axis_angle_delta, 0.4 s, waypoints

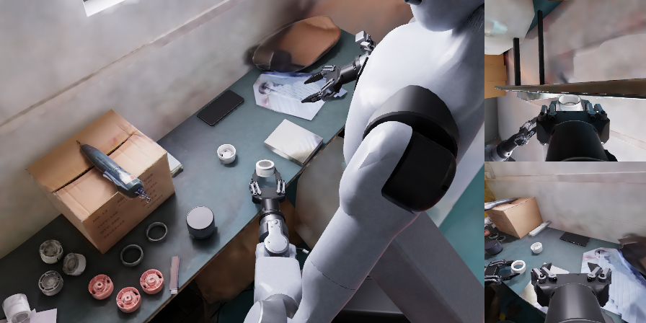R 297 -334 189, 79 20 -58, 24 -97 -1, 90. L 325 -111 56, 46 -88 -6, 88 47 -1, 55. Camera 36 691 1018, 28 -62 -74, -91 -41 0

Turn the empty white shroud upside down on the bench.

left position: -0.1 0.0 -0.2; gripper: 6.8
